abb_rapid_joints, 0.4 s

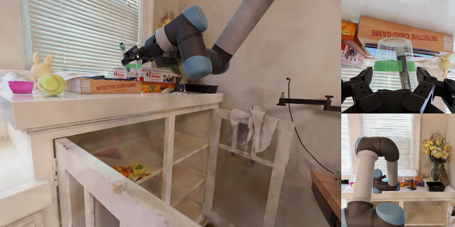R joints -195 -44 100 -212 -85 172, 802 -55 123, 90 -15 -41, 12 99 -9, 74. Camera 384 488 63, 40 -90 -19, -91 -42 6
MoveAbsJ [-195.2,-44.3,100.3,-211.6,-84.8,171.6], vmax, fine, tool0;
g_MoveTo 74.1;

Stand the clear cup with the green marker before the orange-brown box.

MoveAbsJ [-194.1,-42.5,99.6,-213.1,-87.5,175.7], vmax, fine, tool0;
g_MoveTo 74.0;
